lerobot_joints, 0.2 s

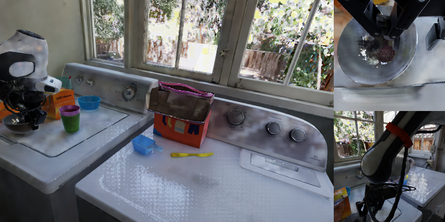R joints 22 12 23 -135 19 151 12, 350 408 57, -10 25 -96, 27 -93 -27, 40. Camera 231 -368 424, 70 59 -39, 67 -73 10
{"j1.pos": 22.5, "j2.pos": 11.8, "j3.pos": 23.2, "j4.pos": -135.1, "j5.pos": 19.4, "j6.pos": 151.1, "j7.pos": 11.6, "grip.pos": 47}

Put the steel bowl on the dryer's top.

{"j1.pos": 23.2, "j2.pos": 11.5, "j3.pos": 22.9, "j4.pos": -135.8, "j5.pos": 18.0, "j6.pos": 153.1, "j7.pos": 13.3, "grip.pos": 0}
